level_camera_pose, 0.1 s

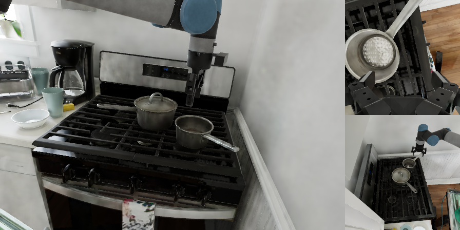R 92 231 635, 0 100 0, -36 -1 -93, 85. Camera 506, 4 42 91, 99 -10 0
R523558409500600500464499407085

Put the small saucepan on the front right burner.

done
